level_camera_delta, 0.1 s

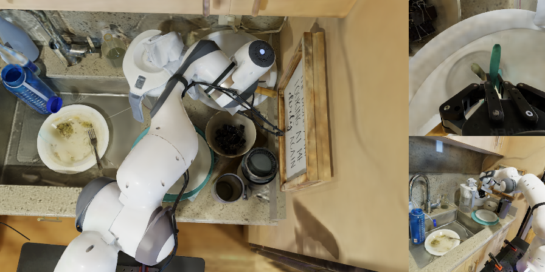R 67 1034 467, -22 96 20, -72 -29 63, 14. Camera 1276, 1 96 27, 100 -1 0

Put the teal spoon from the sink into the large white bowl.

R496500510503500503486
